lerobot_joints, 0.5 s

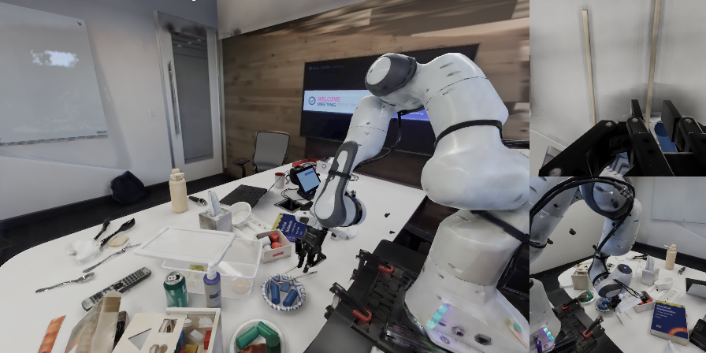R joints -44 44 22 -149 -12 187 -95, 379 -29 67, 8 28 -96, -98 21 -2, 26. Camera 78 553 654, 62 -71 -34, -75 -67 3
{"j1.pos": -44.2, "j2.pos": 44.3, "j3.pos": 21.9, "j4.pos": -148.8, "j5.pos": -11.9, "j6.pos": 187.2, "j7.pos": -95.1, "grip.pos": 29}

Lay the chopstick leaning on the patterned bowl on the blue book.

{"j1.pos": -40.4, "j2.pos": 48.4, "j3.pos": 18.9, "j4.pos": -145.7, "j5.pos": -11.3, "j6.pos": 188.4, "j7.pos": -95.0, "grip.pos": 28}
